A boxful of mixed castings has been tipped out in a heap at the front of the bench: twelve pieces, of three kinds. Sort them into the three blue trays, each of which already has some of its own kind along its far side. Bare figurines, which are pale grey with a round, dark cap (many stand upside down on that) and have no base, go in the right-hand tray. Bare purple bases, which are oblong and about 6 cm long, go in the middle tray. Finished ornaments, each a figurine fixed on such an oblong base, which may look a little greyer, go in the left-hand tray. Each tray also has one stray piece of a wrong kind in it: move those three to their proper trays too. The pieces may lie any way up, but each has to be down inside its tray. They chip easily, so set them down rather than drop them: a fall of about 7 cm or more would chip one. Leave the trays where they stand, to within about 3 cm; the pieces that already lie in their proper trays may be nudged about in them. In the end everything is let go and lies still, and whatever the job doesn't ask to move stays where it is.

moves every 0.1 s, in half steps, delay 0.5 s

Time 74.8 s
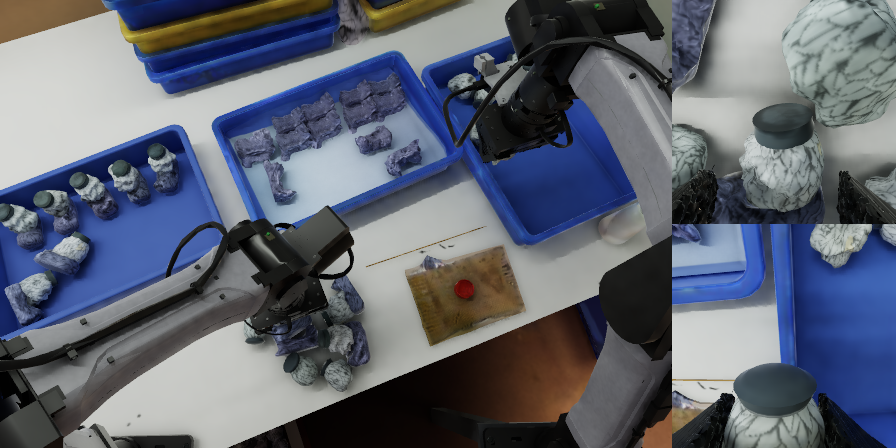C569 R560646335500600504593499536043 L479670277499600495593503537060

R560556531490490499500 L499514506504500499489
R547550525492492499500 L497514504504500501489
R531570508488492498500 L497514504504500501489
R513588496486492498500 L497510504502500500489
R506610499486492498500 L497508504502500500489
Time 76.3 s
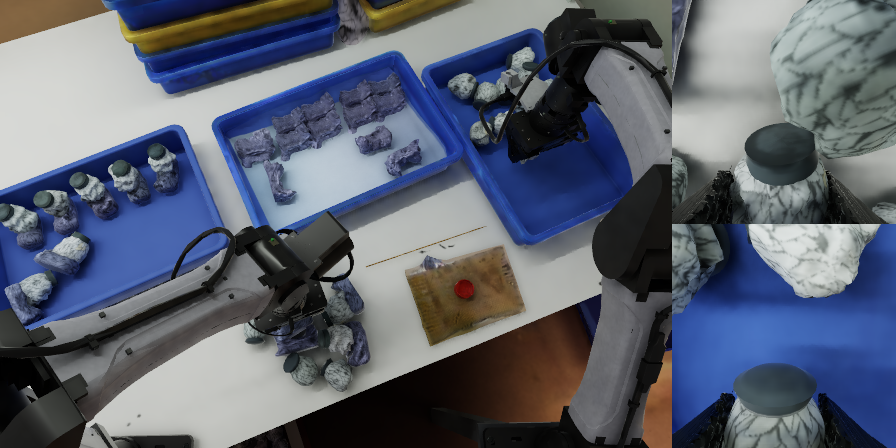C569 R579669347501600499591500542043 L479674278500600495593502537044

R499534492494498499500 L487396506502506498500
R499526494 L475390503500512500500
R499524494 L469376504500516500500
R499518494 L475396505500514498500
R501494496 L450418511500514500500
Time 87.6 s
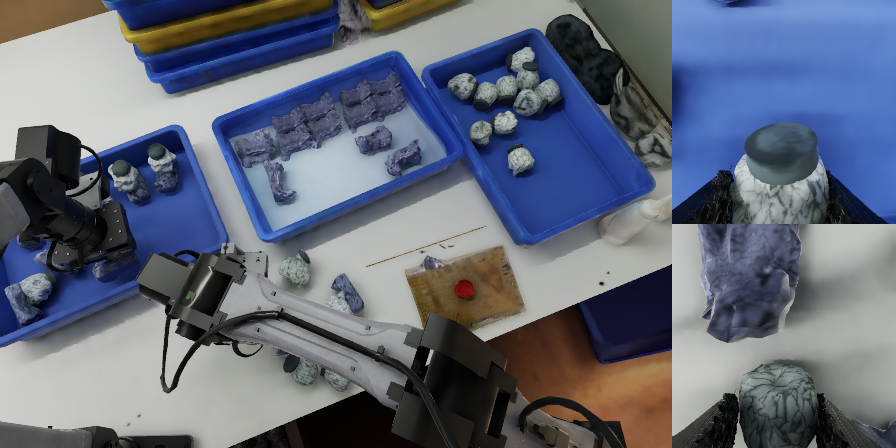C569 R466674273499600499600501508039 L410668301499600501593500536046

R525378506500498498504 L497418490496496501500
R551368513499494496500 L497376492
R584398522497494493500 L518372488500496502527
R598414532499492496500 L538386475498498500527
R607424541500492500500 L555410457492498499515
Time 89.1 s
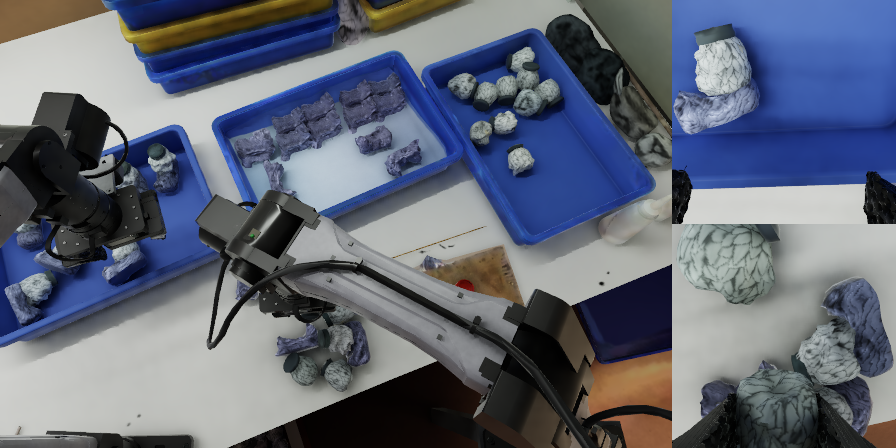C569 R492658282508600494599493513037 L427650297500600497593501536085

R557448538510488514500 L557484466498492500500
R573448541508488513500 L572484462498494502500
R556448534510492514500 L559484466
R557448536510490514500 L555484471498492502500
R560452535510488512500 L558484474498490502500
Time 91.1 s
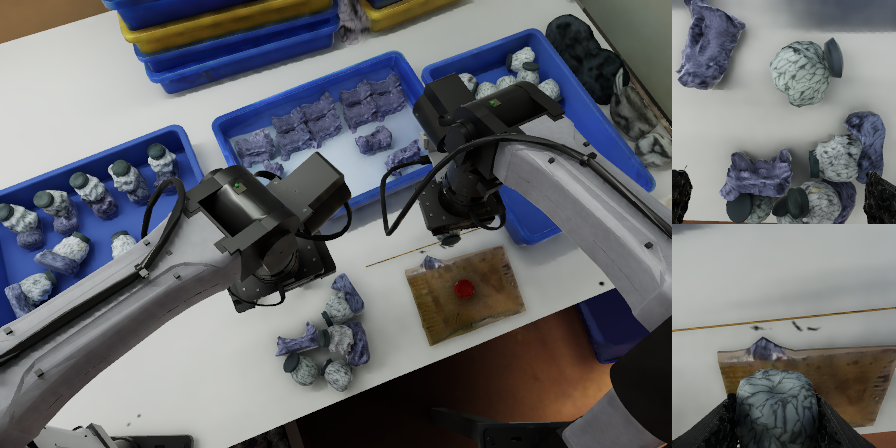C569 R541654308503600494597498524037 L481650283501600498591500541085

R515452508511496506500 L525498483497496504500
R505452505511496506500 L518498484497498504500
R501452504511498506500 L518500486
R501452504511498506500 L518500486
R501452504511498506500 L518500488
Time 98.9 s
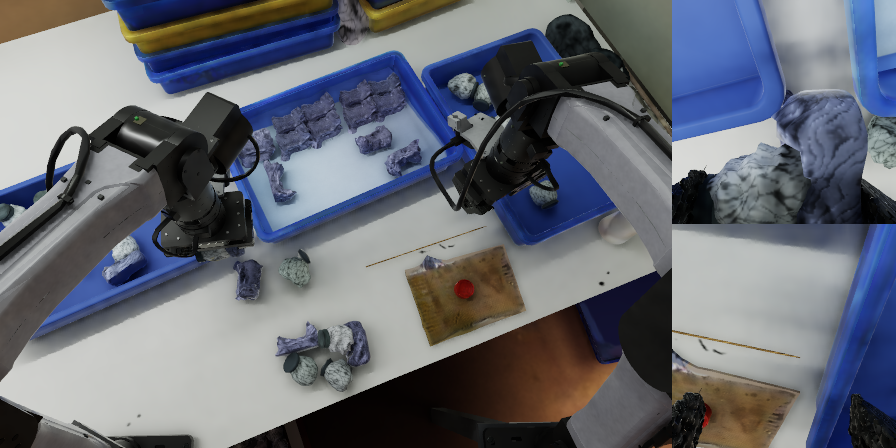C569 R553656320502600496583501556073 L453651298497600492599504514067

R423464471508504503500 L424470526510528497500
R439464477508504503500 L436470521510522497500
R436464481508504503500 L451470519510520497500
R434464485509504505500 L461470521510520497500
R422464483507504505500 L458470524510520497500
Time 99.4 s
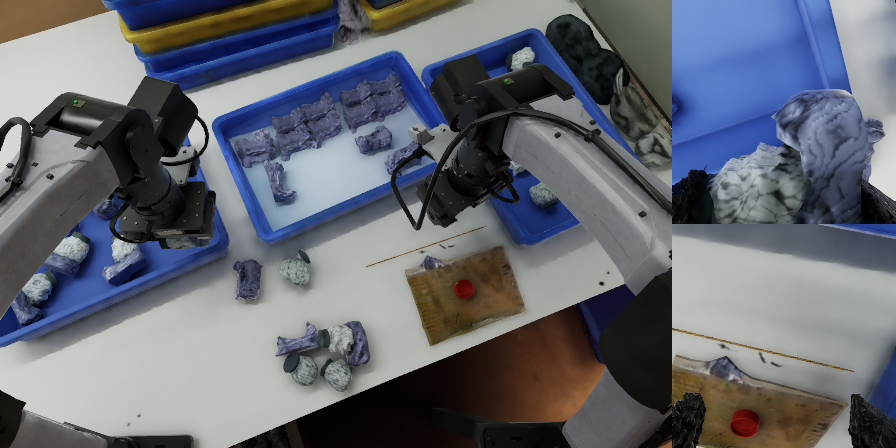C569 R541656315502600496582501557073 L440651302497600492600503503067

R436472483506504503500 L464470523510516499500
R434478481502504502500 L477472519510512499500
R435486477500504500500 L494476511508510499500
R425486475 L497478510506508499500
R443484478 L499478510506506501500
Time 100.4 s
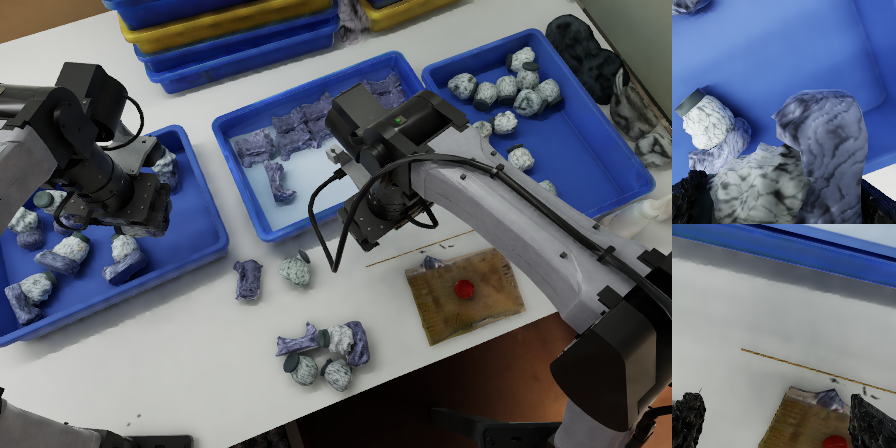C569 R512653307500600501578500563073 L426650306498600494600502492067

R451486473498504498500 L498494498
R449488477 L498496498
R455488477498504498500
R467488477
R476488481499504496500
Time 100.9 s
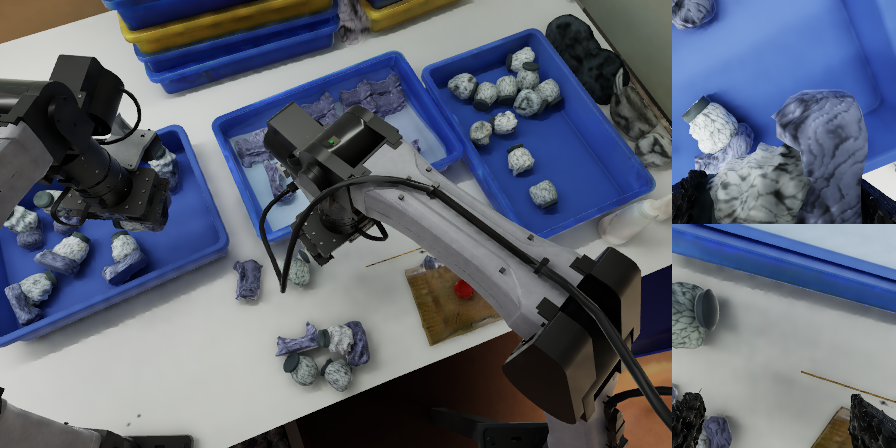C569 R497653302499600501575500566073 L426648308498600496599502490067

R484490484499504496500
R486490486
R486492486
R488490488
R488490488
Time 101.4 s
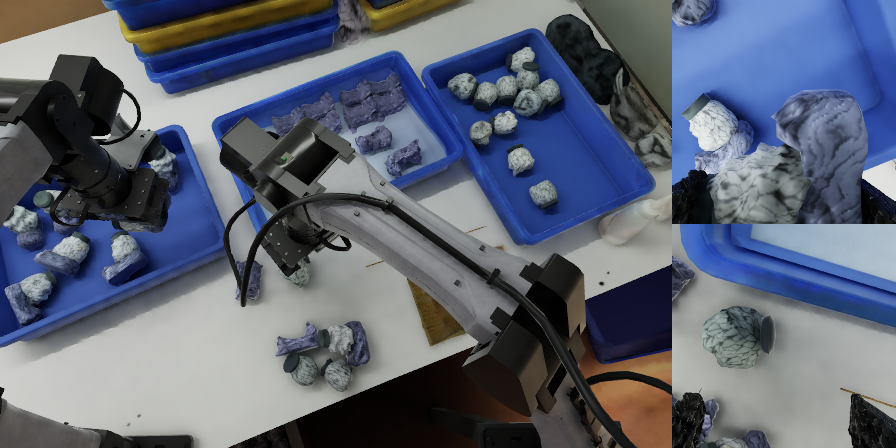C569 R487653300498600501575500566073 L426648307498600495599502490067

R490490488499502496500
R493490489
R497490490
R503490490
R505488491
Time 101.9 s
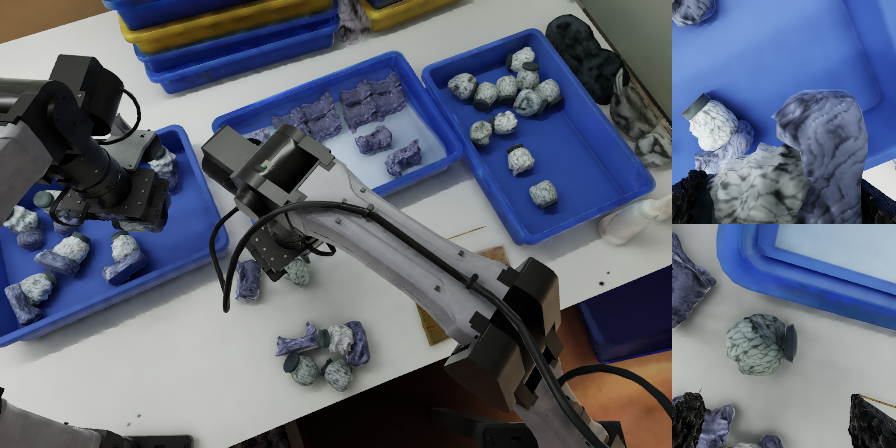C569 R483654298499600501575501566073 L426648307498600495599502490067

R505488493
R505488493
R505488493
R503490494
R503492496
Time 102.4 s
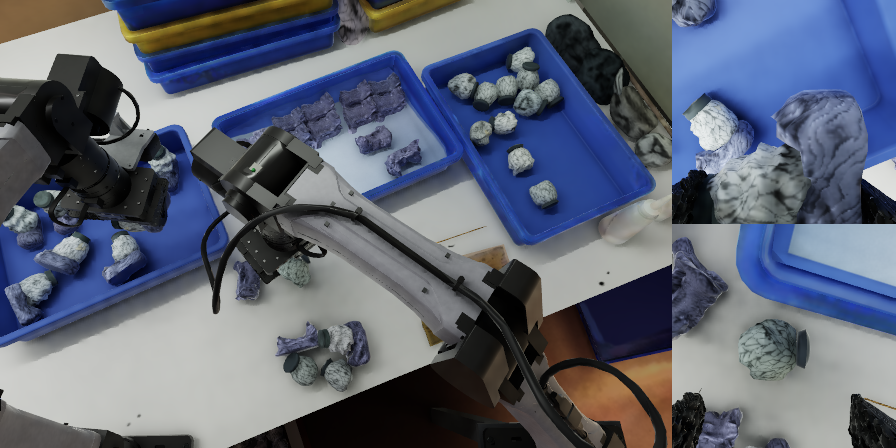C569 R481654298499600500574500567073 L426647307498600496599502490067

R502496498
hold
hold
hold
hold
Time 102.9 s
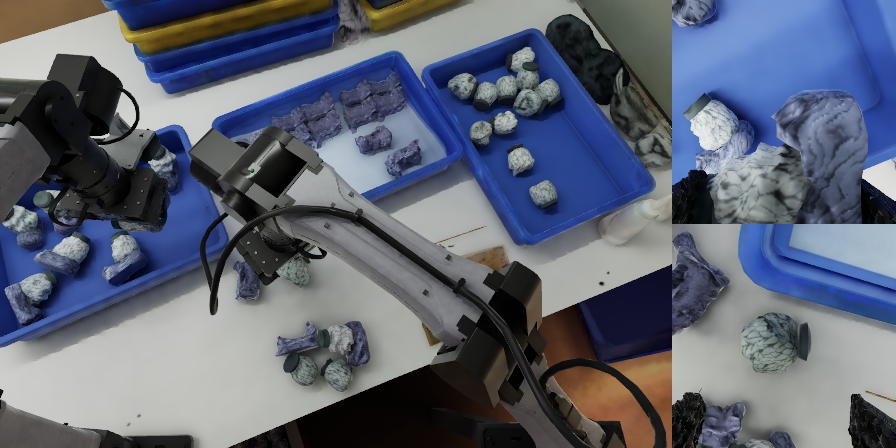C569 R481653297500600500575500566073 L426647307498600496599502490067

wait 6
R500530500
R498556498
R494576499 L484506512500510500500
R479568507507500509500 L468510524500518500500
R467536516512500516500 L466510526500520500500
R465516519514500518500 L467538532500530500500
R469512518512500518500 L473572533496542499500
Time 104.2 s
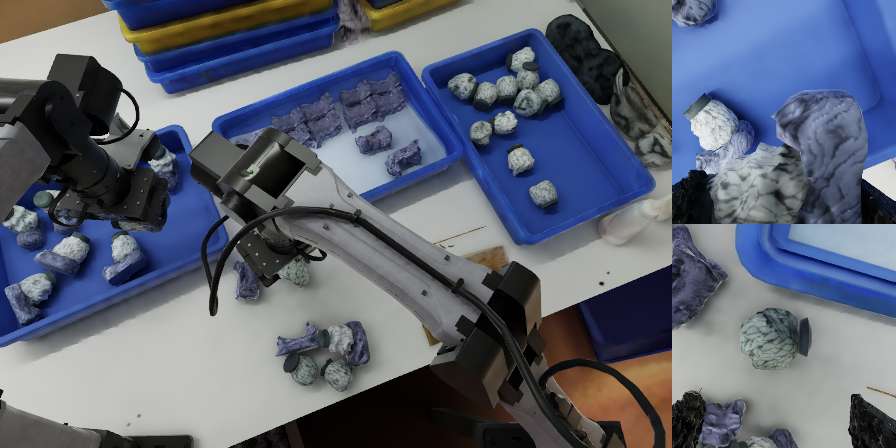C569 R483656295503600497575499566073 L426647307498600496599502490067

R476506515508500513500 L479576531496538499500
R478506513508500513500 L489596523494540499500
R476508513508500513500 L498606514496544499500
R482510510507500511500 L503596510496538499500
R485506506505500509494 L502594512498528500500
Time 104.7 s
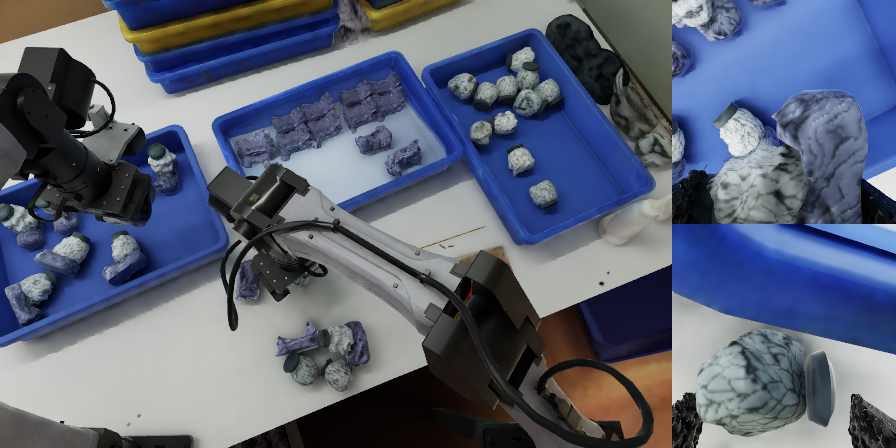C569 R484673294506600495575498566073 L419647311498600499598502480067

R490504503503500507494 L502592516500518500500
R494502501501500504489 L502586512500512500500
R494500501502500502489 L503580508498508500500
R496500499502500502489 L501560508498506500500
R496500499502500502489 L501544506
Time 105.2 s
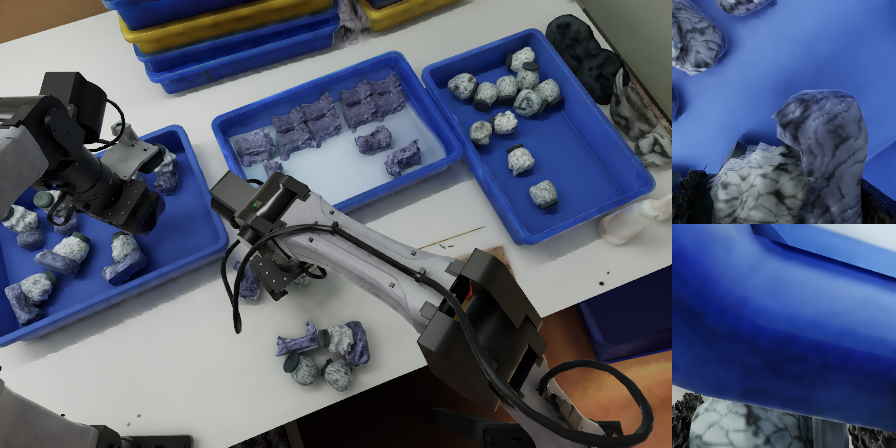C569 R482675295503600498575499566072 L418659312498600497592501462067

R496500499502500502489 L501536504496504499516
R496498499500498502489 L502536498494504499516
R498476500500498502494 L503534496492504501511
R496452499500498502494 L503534496492504501500
R498422500500498502494 L501506494494500501500
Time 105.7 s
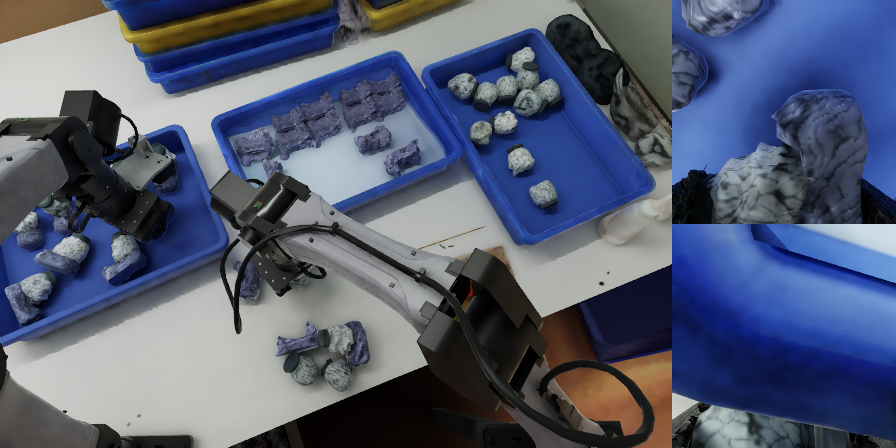C569 R481676296502600499576499566052 L418668314498600500590502457067

R496394499502498502504 L503468496498494502500
R502366502 L507416495501488504500
R512352500502496500500 L511374493503482505500
R543378508 L533374480505480507509
R574418517497494493500 L556390459503480507509
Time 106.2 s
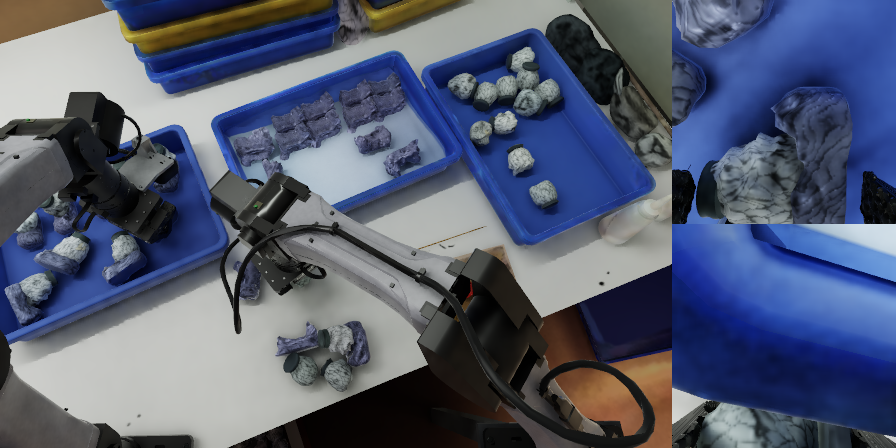C569 R482673296502600498576499566051 L418671314497600497590501457082

R598456520494494487500 L571420441499482504505
R606454537499494492500 L575446438497480504500
R598440546506494501500 L571462437499476506500
R592436547509492505500 L572472433499474506500
R559442539513492508500 L548478446499478504500
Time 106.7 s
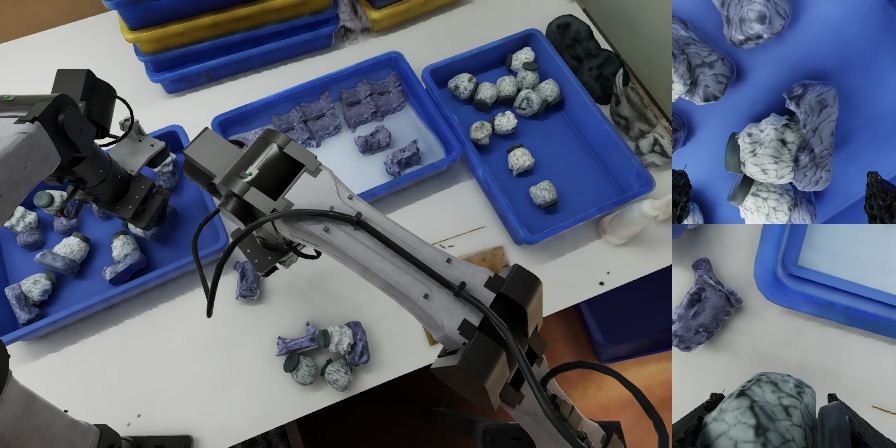C569 R480653297498600501574501567051 L421657314495600500593505463090

R554450544515490510500 L545480450501478504500
R558458547515490508500 L551478451501478504500
R573458553513490508500 L563478442503476507500
R556454548515492508500 L551478453503482505500
R559452551517492508500 L547478450501480504500
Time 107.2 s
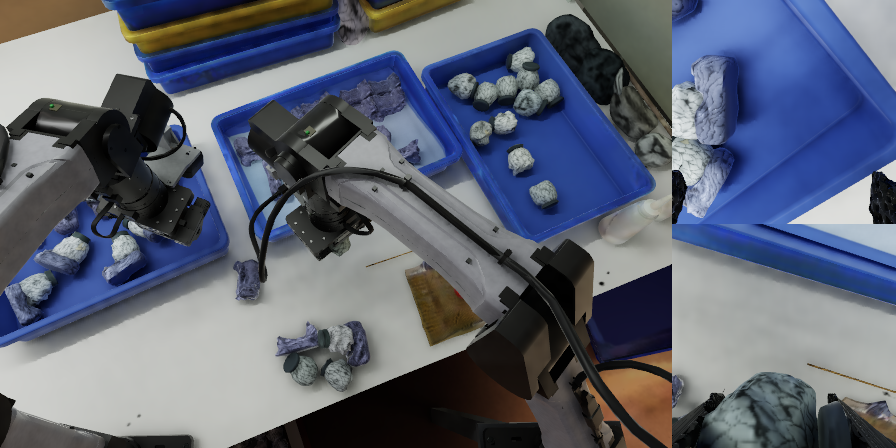C569 R500652304505600495575499566051 L437653305493600499595507468090

R562454549517490508500 L545478450501476506500
R574456551515490508500 L558478444503476507500
R556454546515492506500 L545478452503482505500
R560454549515492506500 L543478454503480505500
R562456547515490506500 L543478454503476507500
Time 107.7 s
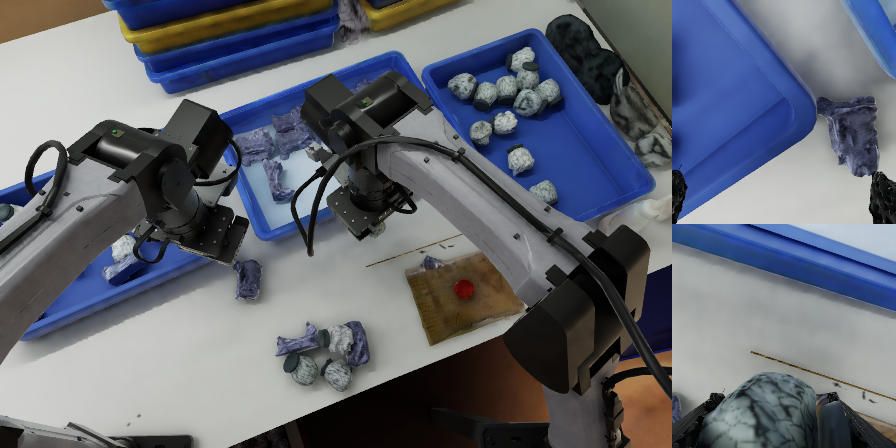C569 R511653310505600495574500567051 L448653299491600500596508474090

R574456551515490506500 L556476445503476507500
R559456541515492506500 L547476456503482507500
R562454545516492504500 L548476462503480507500
R564456545516490504500 L549482465503476507500
R576456551516490504500 L561486456503476508500
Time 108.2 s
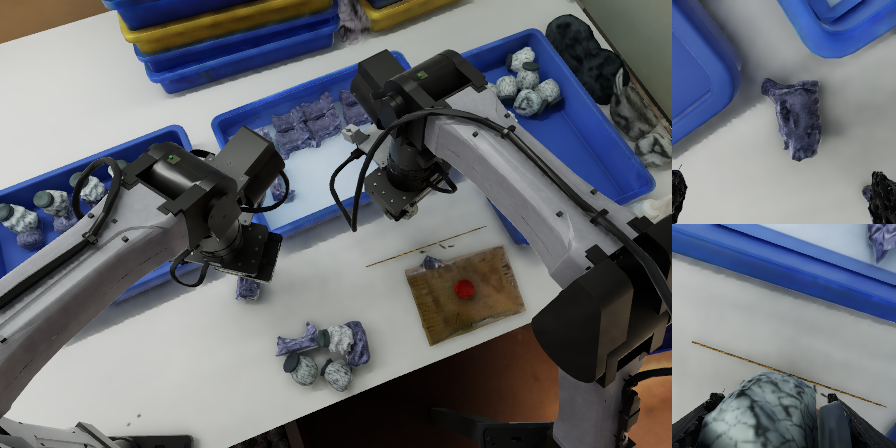C569 R523653317504600496572500569051 L460652292489599500598511484090

R559456543518492505500 L544488462501482508500
R551456540518492505500 L544488462501480508500
R539456536518490503500 L546486462501478510500
R541456536516490502500 L559486454501476510500
R532456531516494502500 L542488459501482510500
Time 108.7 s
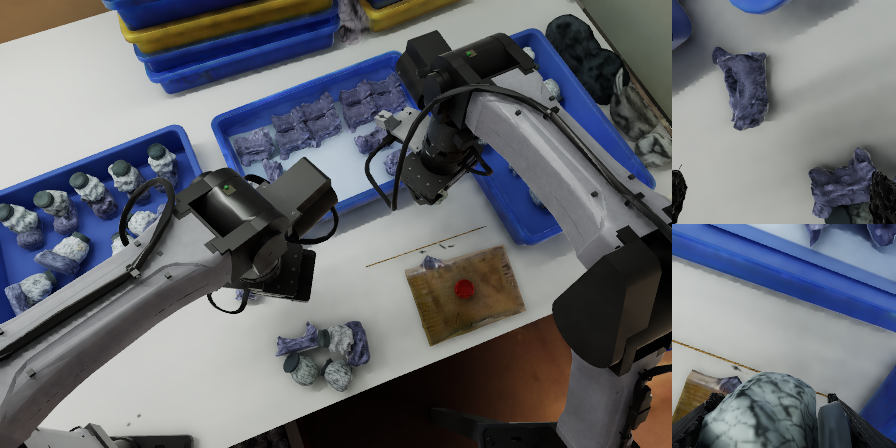C569 R535653323503600496571500570051 L472651284488599501599512490090

R526454528516496502500 L536488459501480510500
R513456524516496502500 L532486462501480510500
R505456521516496502500 L537486465501480510500
R505456521516496502500 L536488463501484510500
R505456521516498502500 L521488467499486510500
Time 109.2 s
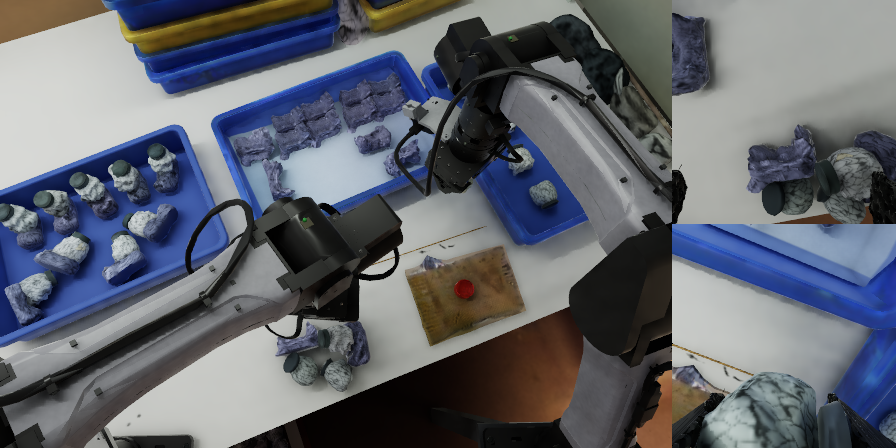C569 R544653327503600497569500572051 L486651277487599501599513497090

R503458519514498502500 L512488471499486510500
R506466513510500501500 L506488475499488510500
R505476507506500501500 L508488475499490510500
R504488499 L505490477499492510500
R503498494 L503490478499492510500
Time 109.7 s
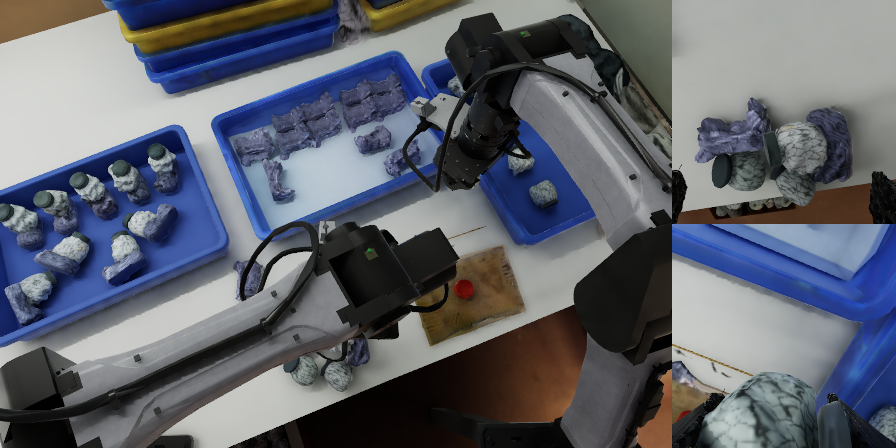C569 R546652329503600499568499573051 L497650271485599501599515505090

R501504494 L501490478499492510500
R501504494 L501490478499492510500
R501502494 L499490480499494508500
R501504496 L494492483497496508500
L490492484497496508500
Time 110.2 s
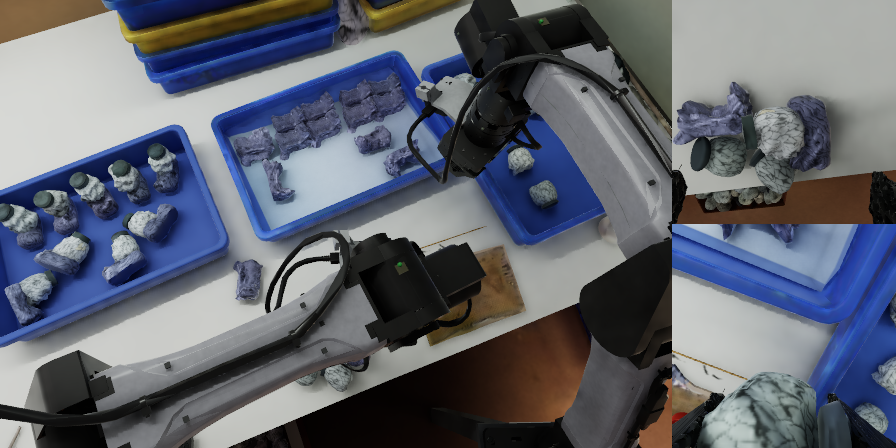C569 R546647331501600505568495573051 L500650269484599501598515509090

L490492486497496508500
L490492486497496508500
L490492486497496508500
L490492488497498508500
L491496489
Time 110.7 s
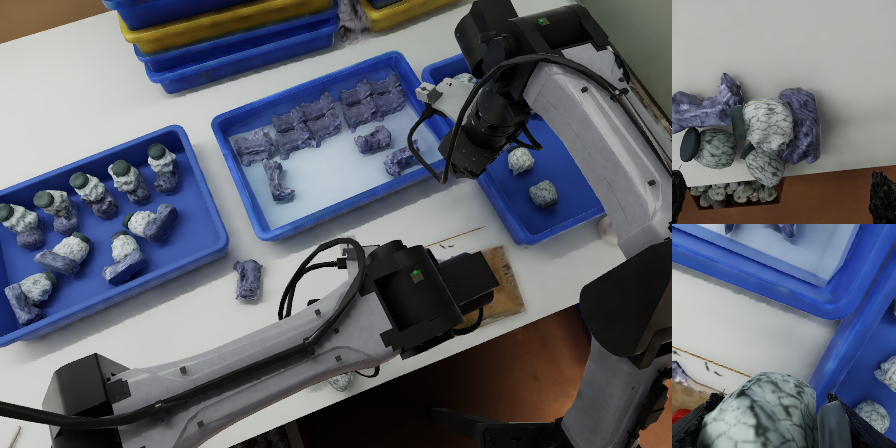C569 R546647331502600504568496573051 L502650267484599501598516510090

L495498493
L496500497
hold
hold
hold
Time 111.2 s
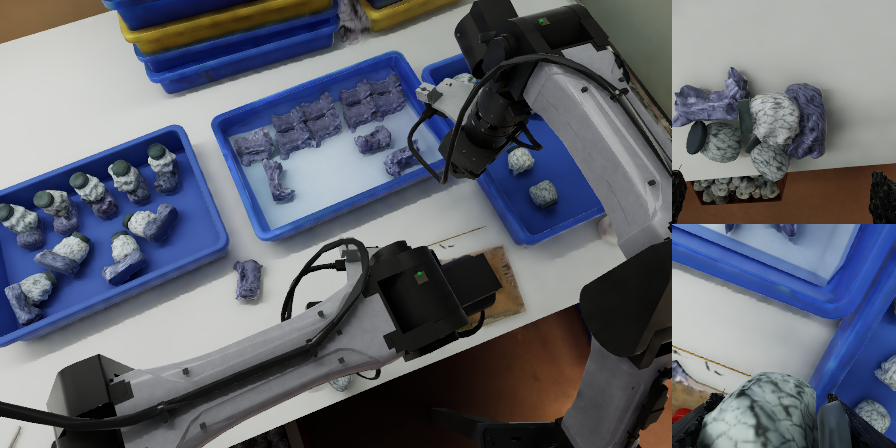C569 R546647330502600504568496573051 L501649266481598500598519512090

hold
R524502514500498500500 L506526503497500504500
R549502527502494500500 L509550505494500511500
R571504538502492500500 L505566505494500511500
R581510542498488500500 L501570504495500509500
R579518541496486497500 L497562504497500504500
R553528528492484499500 L499550504
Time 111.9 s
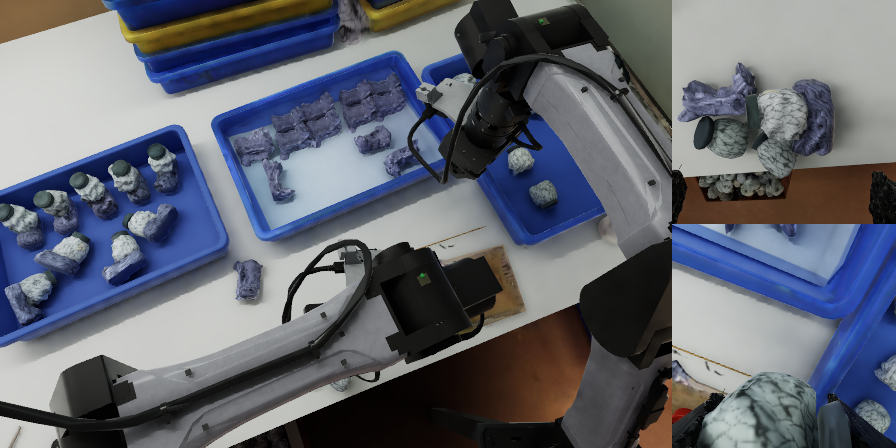C569 R547646331502600504568496573051 L501649266479598499597521512090

R551532523490484499500 L500546502
R555528526490484499500 L498542502
R568526536494484499500 L495542503
R559526525492486499500 L497534504
R559528523494486499500 L499530506
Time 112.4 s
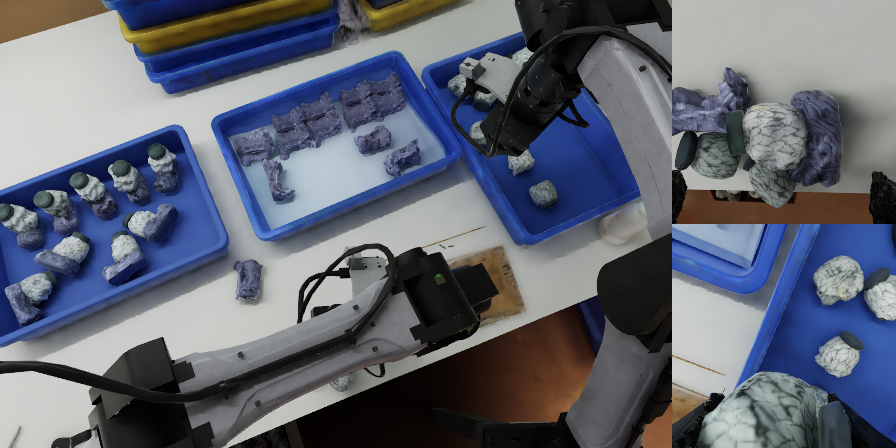C569 R563643340502600510567492574051 L501660265471596496595529511090

R557528524498484498500 L499530506
R564528533502484498500 L495534505
R555530528500486498500 L495528505
R556542534502486498500 L497518508500500498494
R554556536502484498500 L499510508498500502494
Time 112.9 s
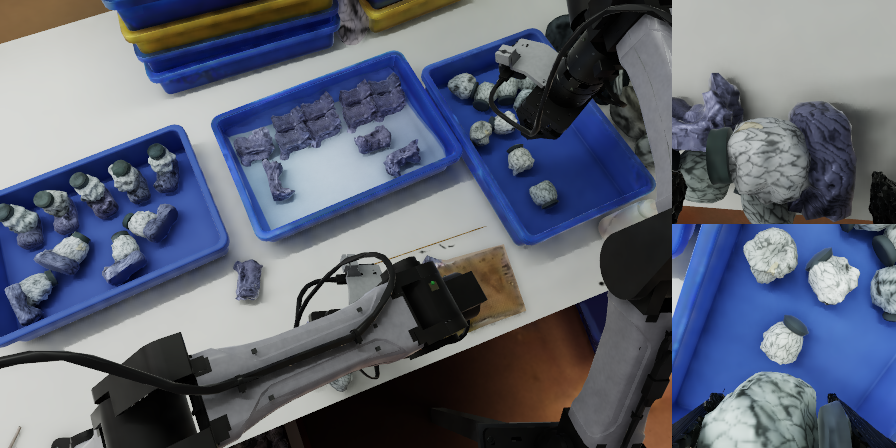C569 R575643346503599511562490577051 L500665265471595495595530511090

R561566543504484499500 L499508508495500505489
R547558541504488499500 L499506508495500503489
R527576536500488502500 L493502505497500504489
R508590529495486503500 L490500503497500504489
R500606526492484503500 L492498503498500502489
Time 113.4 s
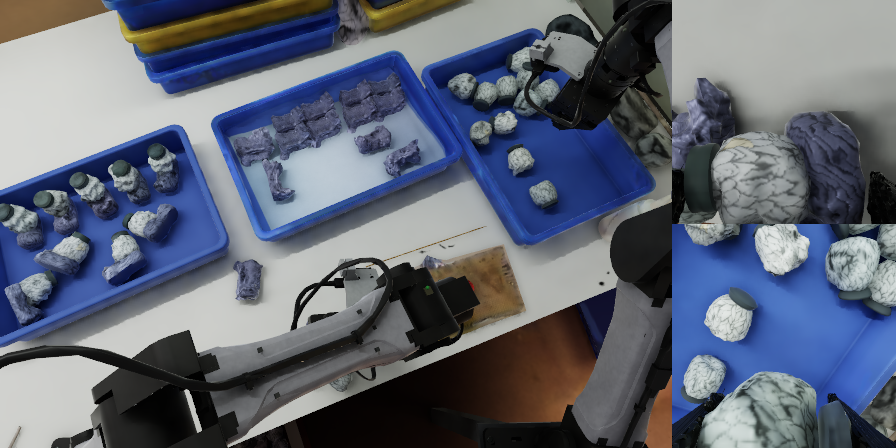C569 R588644350504599514557486581051 L499669264470595495595530511085

R495598520491488505500 L493500503498500502489
R492610511487490506500 L493500503498500502494
R491614507483492506500 L493498503498502502494
R491606507485494506500 L496498499498502502494
R491598507487496506500 L498498498498502502504
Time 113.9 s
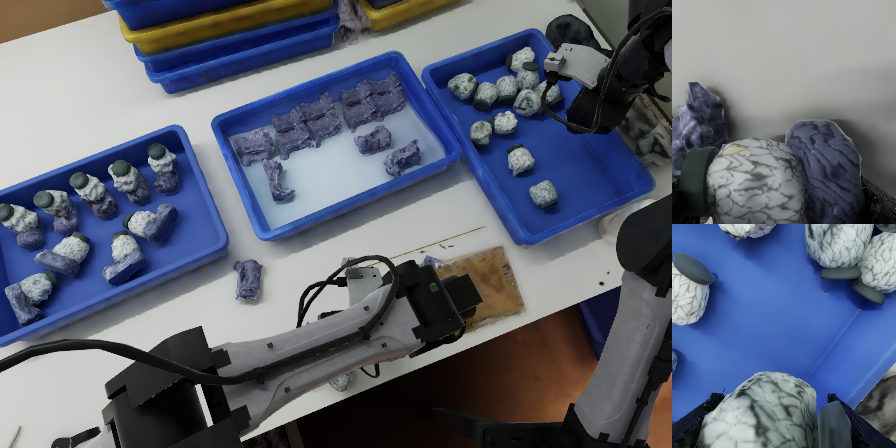C569 R596652354505599513552486584051 L500670265469595494594531511070

R491566509493496505500 L501476506500500498500
R490538511 L506454515503500496500
R490528513501498504520 L509430523505498493500
R490526511501498504520 L508414527505498491500
R490526511501498504513 L499432518505500495500
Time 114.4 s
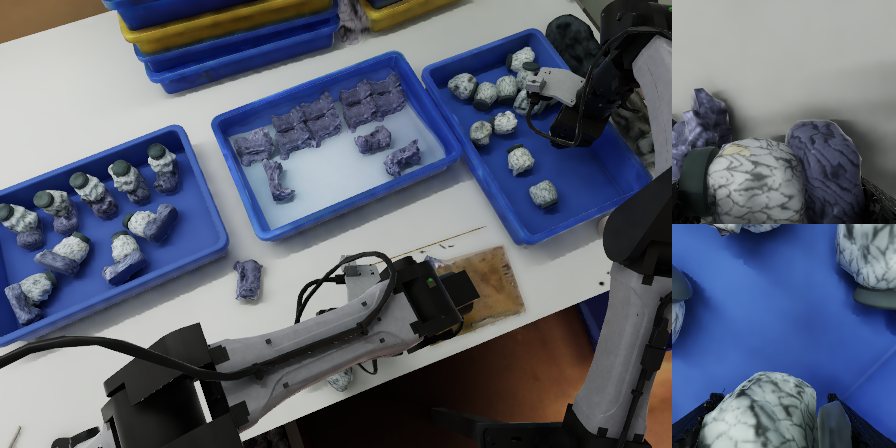C569 R596669354504600504549495587051 L499670266469595494594532510070

R491526509 L482428514507492493500
R491526507 L468420512510486489500
R492526503 L463404517512480484500
R492504497497498504500 L446408527514476484500
R494476497502500502500 L429428532512474490500
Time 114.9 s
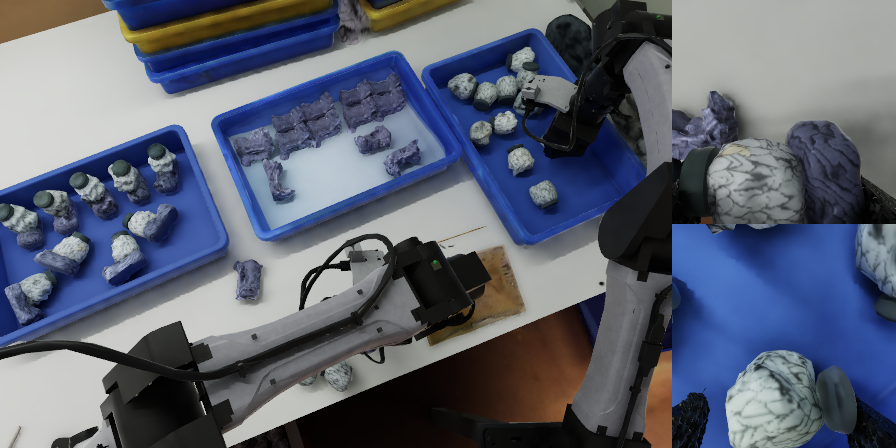C569 R596671355504600504549495587070 L501661270472596495595528511070

R496450497506500501500 L416452535507472497500
R496446497506500501500 L436472525506480501500
R495418493510500499500 L436476525506480499500
R491390489512500498500 L432472527508480499500
R490364484516500498500 L421468533508478497500
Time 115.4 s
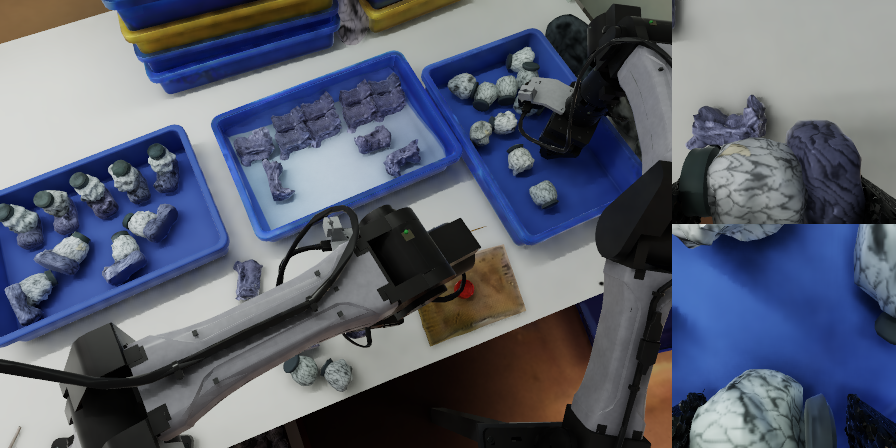C569 R596673356502600504548495588070 L496650274478597496595522520070

R492368483514502498500 L437466531511482495500
R473382464508502499494 L435470531511484495500
R455404445498502500494 L431472529510486497500
R438418425490502503495 L421472533512484498500
R446432436492502501500 L435474531512486498500
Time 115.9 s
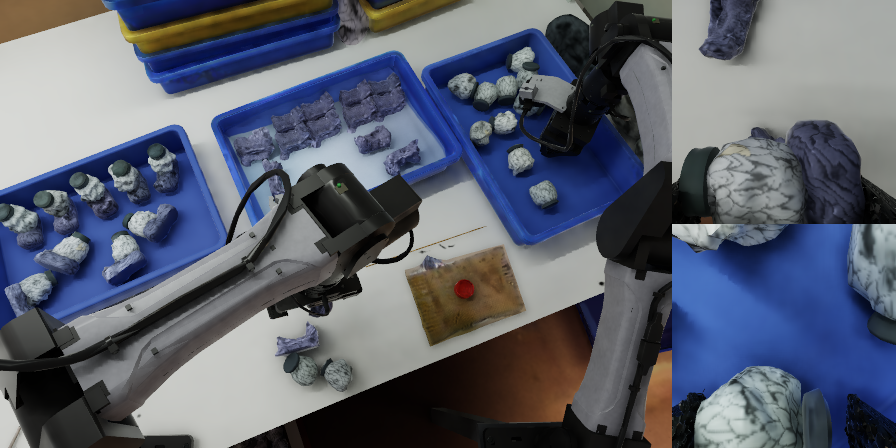C569 R595671356502600506548494587070 L483647280476597491591525533070

R447444432492504501500 L435472533515488496500
R448452426494506501500 L434474535515488496500
R443454419496508499500 L424474538517486496500
R452450443504506499500 L436474535517488496500
R450448453510506499500 L447476531516490498500
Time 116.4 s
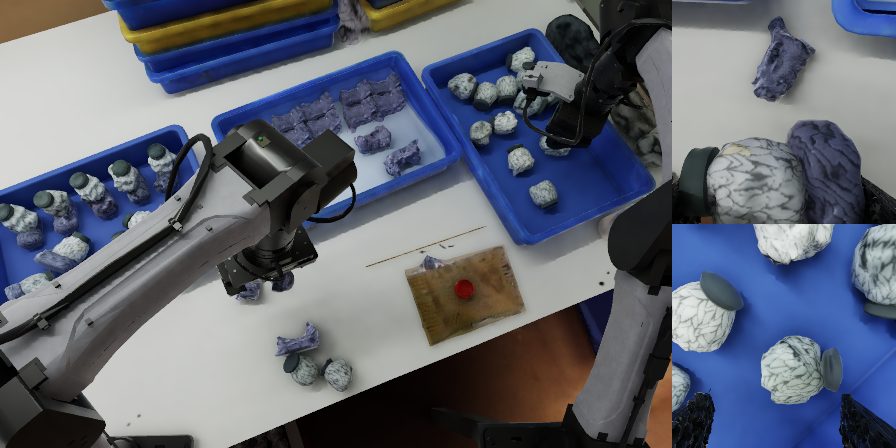C569 R588658350502600506546494589064 L468644287479597488584524548070

R450452453512508498500 L458478528516494498500
R444460440510508499500 L457480530516492498500
R454458453512508500500 L464478527518494499500
R452458455512508500500 L475480521518498499500
R452462453512508500500 L490480515518502499500
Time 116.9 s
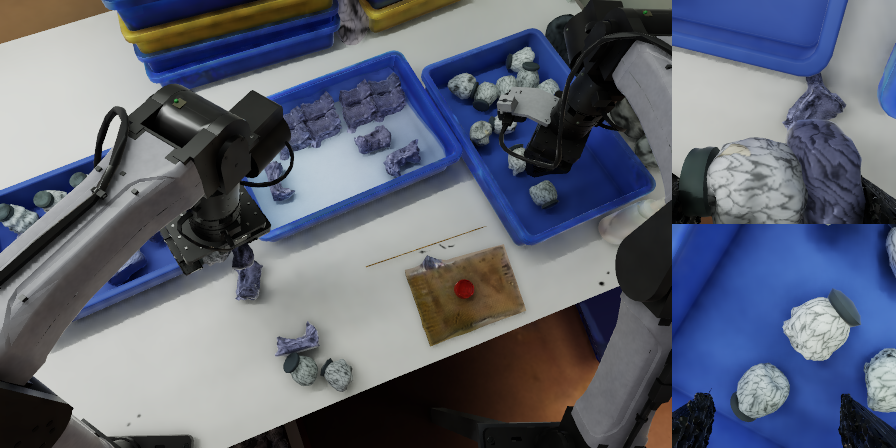C569 R577657337501600498545501589064 L455642293482597486578523558070

R444466438510508499500 L496480512518502499500
R453464449510508499500 L496482512516502498500
R452462451510508499500 L496482512516502498500
R453464449510510499500 L496482512516502498500
R447470434508510499500 L496486512516502500500
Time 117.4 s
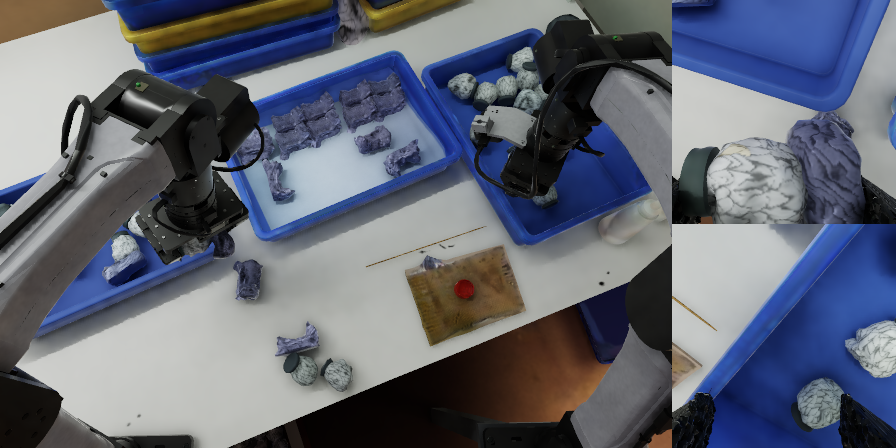C569 R568656327501600498546501589064 L450642295483597486576523561070

R457470445508508501500 L499492510512500500500
R457468447510508501500 L501500508
R455470445510510501500 L503504507
R449472434508510501500 L504504503
R455472445508508501500
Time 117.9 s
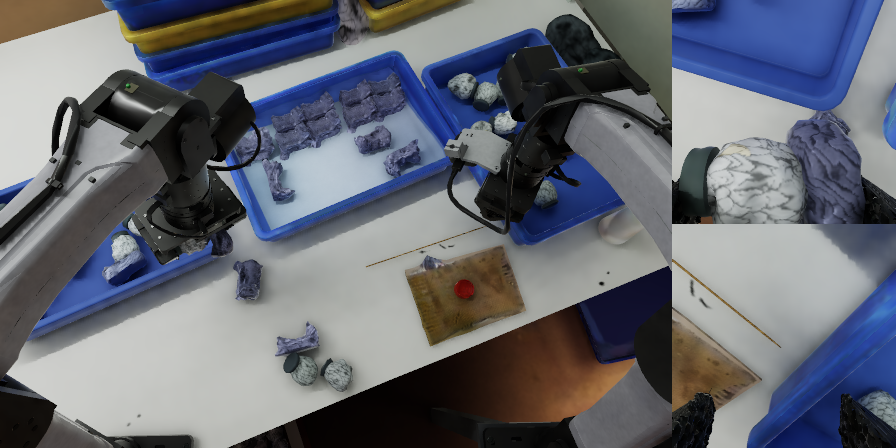C569 R556655315502600497546502589064 L450639295483598491577519561070

R457472447508510501500
R457476443508512501500
R451478432506512501500
R459476444508510501500
R461474446508510503500
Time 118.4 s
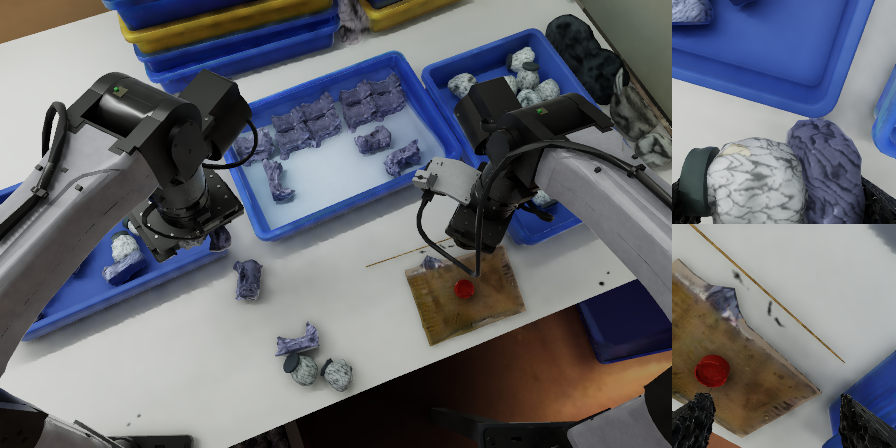C569 R544654304502600498544501590064 L450639297483598494577517562070

R459476444508512503500
R453476435506512503500
R461478444506510503500
R463478444506512503500
R462478440506512503500
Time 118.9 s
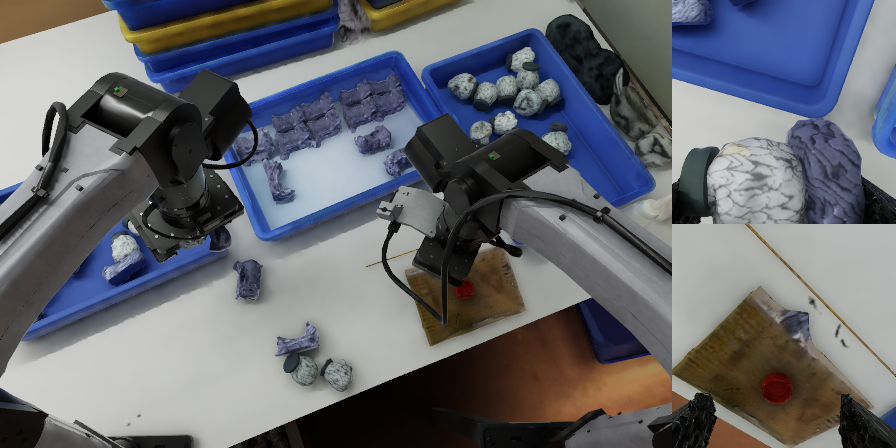C569 R535654295503600498544501590064 L450639297483598494577517562070

R455478433506512503500
R463478444506510503500
R465478447506512503500
R463478444506514503500
R454478437506512503500
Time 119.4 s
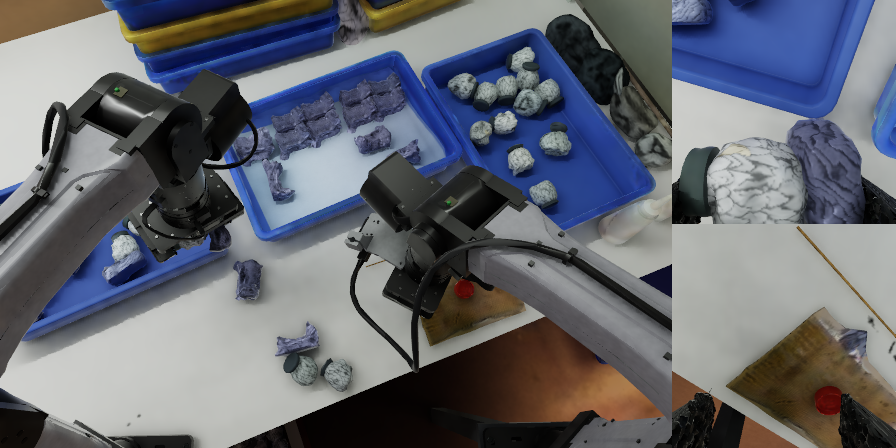C569 R524654284503600498545500589064 L450639297483598494577517562070

R463478448504510503500
R460480454503512505500
R458482458503514505500
R456486455504512503500
R458490456502510500500
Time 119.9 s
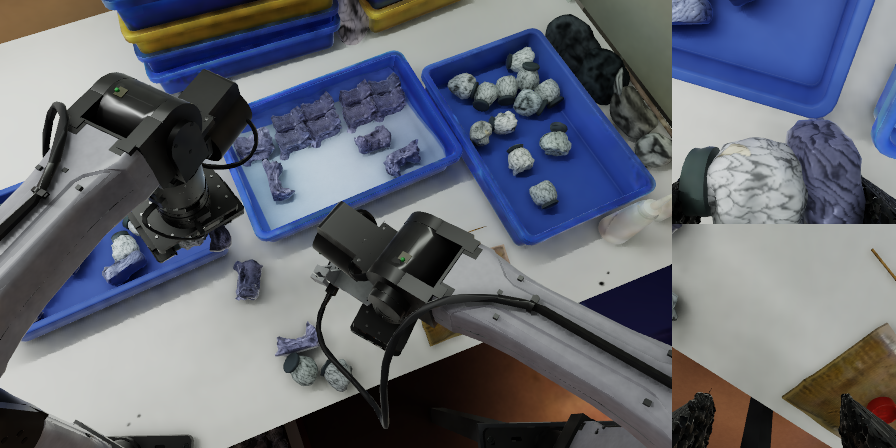C569 R513654271503600499545500589064 L450639297483598494577517562070

R472490472502510502500
R478490481504512503500
R482490483504510503500
R480492483504508503500
R480492487504506503500
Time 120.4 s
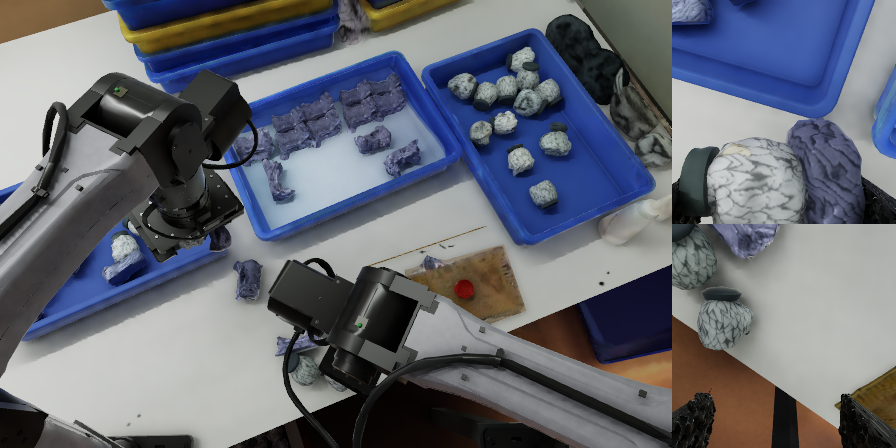C569 R504653261502600499545500589064 L450639297483598494577517562070

R481490491503506505500
R483488492503506505500
R481488491505506505500
R481488491503506505500
R484488496503506505500
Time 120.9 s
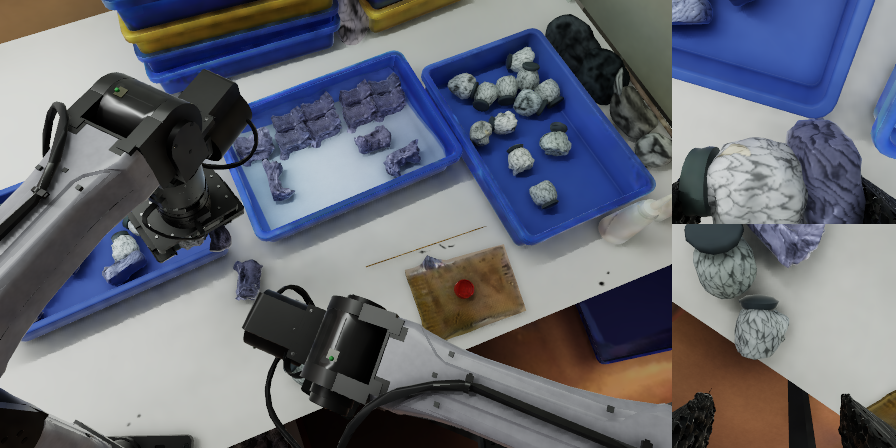C569 R501655257503600498547500588064 L450639297483598494577517562070

R490486501503506505500
R493486503505506505500
R493484503505504505500
R496484501503504505500
R496484501504504503500
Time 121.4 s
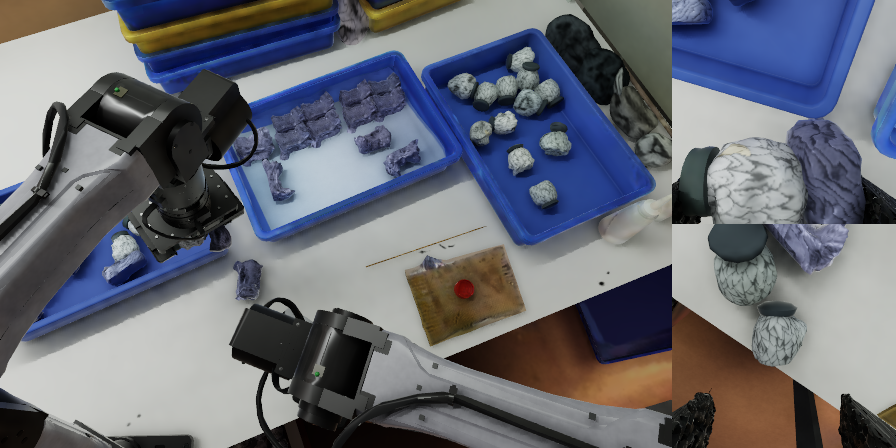C569 R498656255503600498548500588064 L450639297483598494577517562070

R496484501504504503500
R498486502
R504492503
R506494501
R506494501
